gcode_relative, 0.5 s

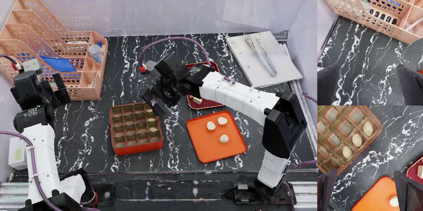R 278 28 154, 35 45 -82, 79 -61 1, 92. L 265 412 213, 77 33 -55, 40 -92 0, 91. Camera -222 25 929, 53 2 -85, 0 -100 -3

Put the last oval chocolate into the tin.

T1 G91 G1 X1.0 Y0.3 Z1.8 A0.1 B0.0 C0.0 S92.2
T2 G91 G1 X0.0 Y0.0 Z0.0 A0.0 B0.0 C0.0 S92.2
